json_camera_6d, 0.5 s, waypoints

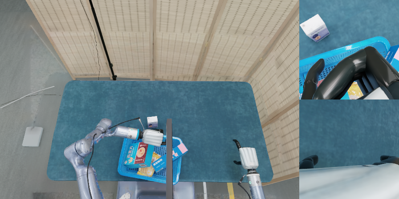R 469 283 1084, -35 -3 94, -6 -100 -5, 106, tips -12 68 138, -18 161 138, -24 80 86, -35 82 68, -53 81 63. L 53 205 1105, 31 10 95, 87 37 -32, 84, tips 5 74 135, 18 147 142, 23 76 89, 35 81 71, 51 82 61. Camera 1273, -1 -47 -88
{"right": {"position": [0.469, 0.283, 1.084], "rotation": [-0.934, 0.076, -0.349, -0.062, -0.997, -0.050], "gripper": 0.106, "thumb": [-0.012, 0.068, 0.138], "index": [-0.018, 0.161, 0.138], "middle": [-0.024, 0.080, 0.086], "ring": [-0.035, 0.082, 0.068], "little": [-0.053, 0.081, 0.063]}, "left": {"position": [0.053, 0.205, 1.105], "rotation": [0.378, -0.926, -0.025, 0.874, 0.365, -0.321], "gripper": 0.084, "thumb": [0.005, 0.074, 0.135], "index": [0.018, 0.147, 0.142], "middle": [0.023, 0.076, 0.089], "ring": [0.035, 0.081, 0.071], "little": [0.051, 0.082, 0.061]}}

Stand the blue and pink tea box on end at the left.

{"right": {"position": [0.469, 0.283, 1.084], "rotation": [-0.934, 0.076, -0.349, -0.062, -0.997, -0.050], "gripper": 0.106, "thumb": [-0.012, 0.068, 0.138], "index": [-0.018, 0.161, 0.138], "middle": [-0.024, 0.080, 0.086], "ring": [-0.035, 0.082, 0.068], "little": [-0.053, 0.081, 0.063]}, "left": {"position": [0.087, 0.331, 1.081], "rotation": [0.677, -0.672, -0.298, 0.519, 0.724, -0.454], "gripper": 0.090, "thumb": [0.005, 0.075, 0.135], "index": [0.018, 0.147, 0.142], "middle": [0.023, 0.076, 0.089], "ring": [0.035, 0.081, 0.071], "little": [0.051, 0.082, 0.061]}}
